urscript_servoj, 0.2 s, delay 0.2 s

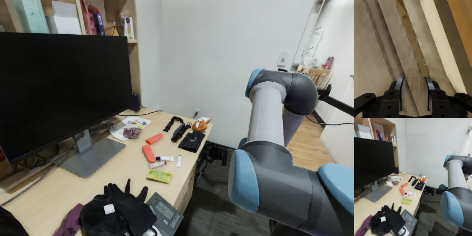R joints -270 -16 90 -97 -10 -226, 515 379 -111, -17 98 -7, 35 12 93, 23. Camera -303 222 533, 82 33 -46, 40 -92 6
servoj([-4.7073, -0.2818, 1.5698, -1.6933, -0.1757, -3.9405])
rq_move(187)

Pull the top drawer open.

servoj([-4.6969, -0.2097, 1.3779, -1.1646, -0.0982, -4.7170])
rq_move(178)
